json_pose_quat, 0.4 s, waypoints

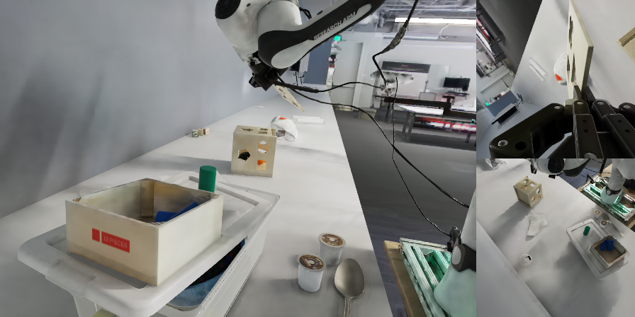R 503 -347 310, -21 -86 -46, 58 27 -77, 4. Camera 354 611 341, 24 -93 -29, -96 -27 7
{"arm": {"position": [0.503, -0.347, 0.310], "rotation": [0.074, 0.319, 0.793, -0.513], "gripper": 0.004}}

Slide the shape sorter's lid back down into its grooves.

{"arm": {"position": [0.501, -0.373, 0.308], "rotation": [0.041, 0.456, 0.803, -0.382], "gripper": 0.000}}
